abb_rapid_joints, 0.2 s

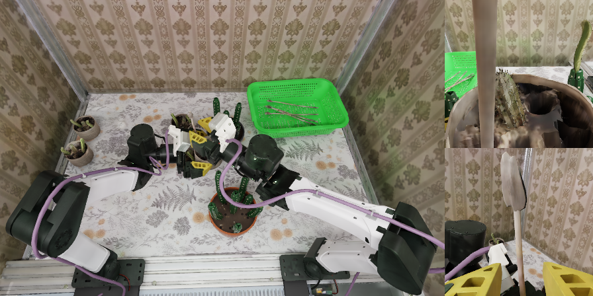R joints 48 75 48 32 -4 -7, 281 30 342, 61 79 8, 78 -61 12, 31. L joints -25 93 41 46 62 6, 287 10 220, 6 -100 -5, -100 -6 -1, 83. Camera -91 -12 840, 54 -3 -84, -3 -100 2
T_ROB_R: MoveAbsJ [48.0,74.8,47.6,32.3,-4.5,-6.6], vmax, fine, tool0;
T_ROB_R: g_MoveTo 30.5;
T_ROB_L: MoveAbsJ [-24.6,93.1,41.4,46.2,61.9,5.9], vmax, fine, tool0;
T_ROB_L: g_MoveTo 83.3;

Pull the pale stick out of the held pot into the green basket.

T_ROB_R: MoveAbsJ [48.9,75.6,49.8,35.0,-3.6,-7.0], vmax, fine, tool0;
T_ROB_R: g_MoveTo 20.6;
T_ROB_L: g_MoveTo 72.5;
